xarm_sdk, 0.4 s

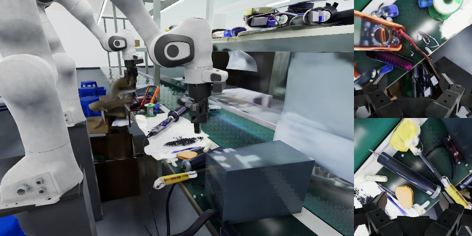R 467 -392 156, 9 -1 -100, -70 -71 -6, 85. L 387 395 196, 3 3 -100, -64 -77 -4, 85. Camera 147 -904 399, 38 86 -34, 91 -41 0
right.set_servo_cartesian([466.6, -392.4, 156.2, -176.8, -4.3, -45.1])
right.set_gripper_position(850)
left.set_servo_cartesian([387.3, 394.8, 195.6, -177.5, -0.5, -39.5])
left.set_gripper_position(849)

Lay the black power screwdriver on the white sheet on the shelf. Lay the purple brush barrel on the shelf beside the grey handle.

right.set_servo_cartesian([480.1, -396.2, 107.6, -176.7, -7.7, -26.1])
right.set_gripper_position(540)
left.set_servo_cartesian([393.5, 416.7, 151.1, -175.7, -1.6, -18.6])
left.set_gripper_position(610)
